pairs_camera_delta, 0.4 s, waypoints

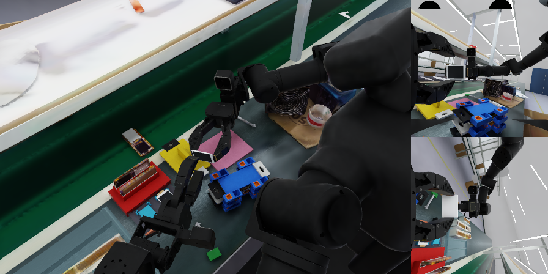R -3 48 857, -33 77 -55, -92 -15 35, 57. L -24 75 822, 32 -75 58, 17 64 75, 60. Camera 862, 0 -64 -77

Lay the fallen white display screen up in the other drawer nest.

R: position x=-6 y=-3 z=-12 rotation rx=-0.9 ry=-0.5 rz=+0.5 grip=-5 | L: position x=+2 y=-6 z=+2 rotation rx=+0.4 ry=-0.2 rz=+0.2 grip=+1
